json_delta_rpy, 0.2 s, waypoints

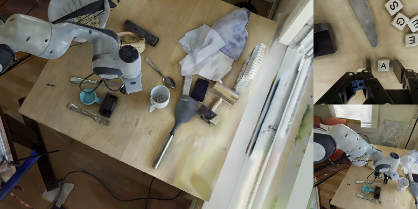R 673 -113 12, -3 1 -100, 81 58 -2, 42. Camera 572 -611 1395, 12 26 -96, 92 -39 1

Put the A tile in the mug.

{"arm": {"position": {"x": 1.7, "y": 0.4, "z": -1.4}, "rotation": {"roll": -0.1, "pitch": -0.3, "yaw": 0.2}}}
